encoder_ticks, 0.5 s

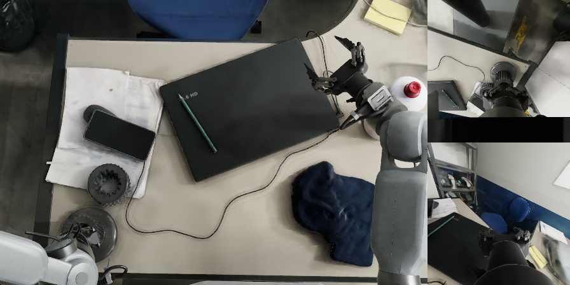R joints 127 -69 -143 91 -16 -18 -50, 636 -230 185, 77 44 -47, 61 -72 32, 88. L joints 146 36 -47 -134 56 40 52, 246 286 86, 36 13 -93, -35 94 0, 5. Camera 105 -4 1311, 27 1 -96, 2 -100 0
3493,1258,426,3080,1867,1843,1481,88,3709,2458,1512,526,2683,2503,2641,5

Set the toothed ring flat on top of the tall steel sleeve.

3493,1258,426,3080,1867,1843,1481,89,3709,2457,1511,527,2685,2499,2641,20
